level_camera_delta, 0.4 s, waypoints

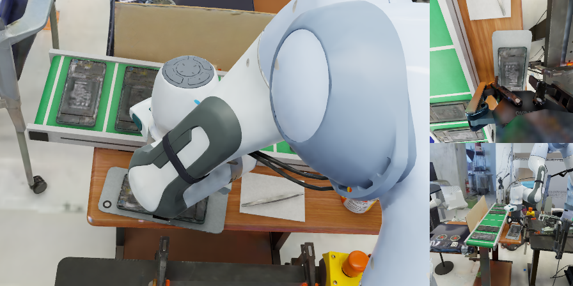R 41 867 464, -1 100 -1, -14 -1 -99, 83. Camera 893, 13 82 56, 99 -15 0

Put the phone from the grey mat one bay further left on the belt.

R499514502501499499504
